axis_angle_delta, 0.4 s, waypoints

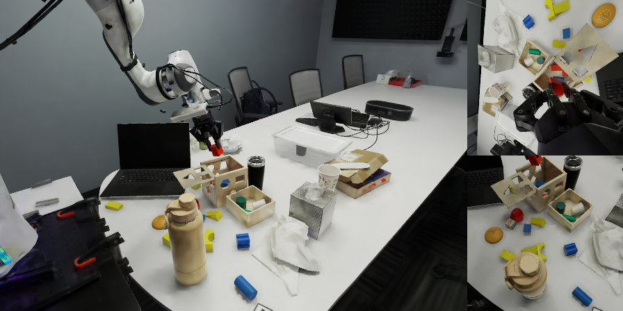R 636 71 229, 19 -26 -95, -49 81 -32, 32. Camera 124 -655 630, 57 69 -44, 76 -64 -1

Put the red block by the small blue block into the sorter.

position: 4.2 -1.7 -3.4; rotation: -0.58 0.04 0.81 5.3; gripper: 0.0
